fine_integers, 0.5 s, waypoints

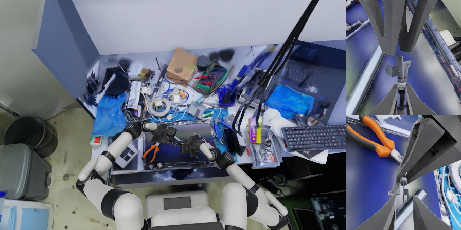R 370 -20 104, 32 79 -52, 90 -7 44, 17. L 386 27 81, -38 -59 -71, -89 43 13, 9. Camera 53 25 1246, 38 -2 -92, -6 -100 -1
37012,-1965,10407,-16201,-19001,-13247,1699,38575,2680,8119,13317,-19977,3851,929

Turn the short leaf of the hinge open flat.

37049,-1363,9951,-16067,-19050,-13150,0,38571,2665,8131,13304,-20003,3863,0
